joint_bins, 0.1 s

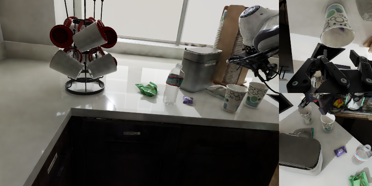R joints -41 -14 6 -145 -51 127 111, 298 -368 159, -27 -58 -77, 92 -40 -2, 58. Camera 150 646 385, 61 -67 -41, -70 -70 11

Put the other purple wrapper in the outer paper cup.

135 129 128 131 143 127 111 167
